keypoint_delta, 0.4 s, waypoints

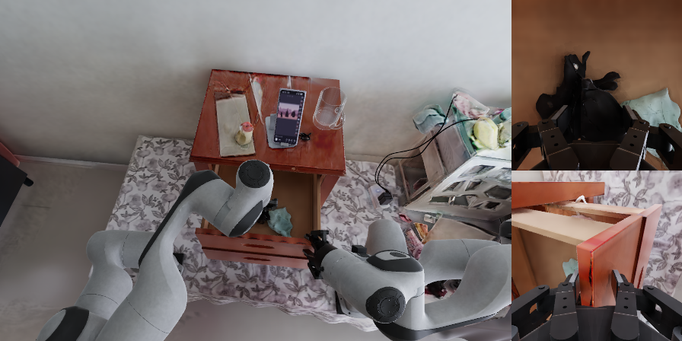R 171 827 205, -24 81 53, -8 53 -85, 36. L 13 861 334, 2 99 15, 100 0 -10, 62. Camera 1133, 2 88 48, 100 -2 0

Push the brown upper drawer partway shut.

R500500500498502496499497504 L501474495505500497496501499
